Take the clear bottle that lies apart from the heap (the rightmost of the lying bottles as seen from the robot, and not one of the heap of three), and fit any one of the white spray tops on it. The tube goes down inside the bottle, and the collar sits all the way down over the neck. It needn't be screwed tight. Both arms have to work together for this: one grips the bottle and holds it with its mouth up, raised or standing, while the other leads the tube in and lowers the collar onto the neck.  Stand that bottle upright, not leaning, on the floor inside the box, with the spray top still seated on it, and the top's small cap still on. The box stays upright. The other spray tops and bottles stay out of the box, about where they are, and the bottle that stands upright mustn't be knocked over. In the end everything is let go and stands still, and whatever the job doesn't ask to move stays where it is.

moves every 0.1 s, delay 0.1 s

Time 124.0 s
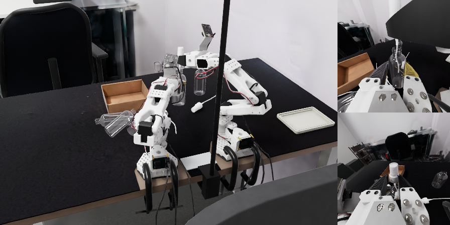C533 R504606488429525566570522568021 L505623482524531592596503474040

R500519500496501500490
R500516498498500500490
R500510498
R499504497499499500490
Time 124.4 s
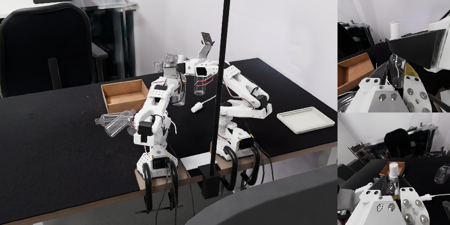C533 R503612487429526565570525567021 L505623482524531592596503474040

R499502496499498500490
R499502496
R499502496500498500490
R498502496501497500490
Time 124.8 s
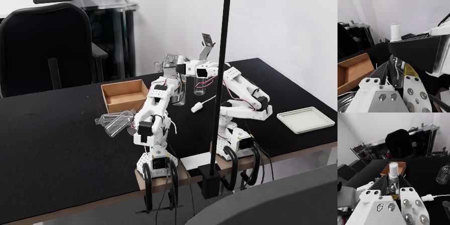C533 R503613486427525564569526568021 L505623482524531592596503474040

R498502496502497500490
R498503496503497499490
R499504497504497498490
R499506498502498498490
